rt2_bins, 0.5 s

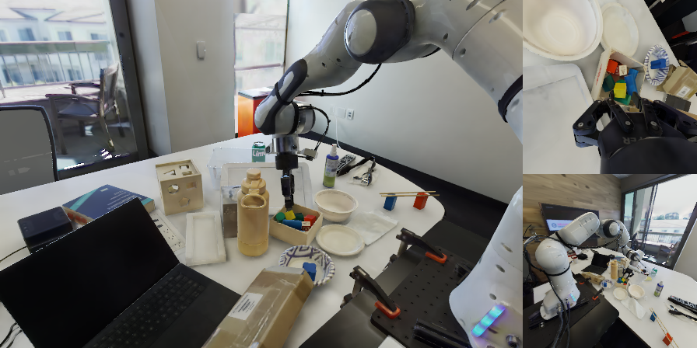R 565 -92 89, -41 23 -88, -50 75 43, 47. Camera 29 524 632, 65 -59 -47, -66 -75 3

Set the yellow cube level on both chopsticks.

0 124 130 119 128 127 129 117
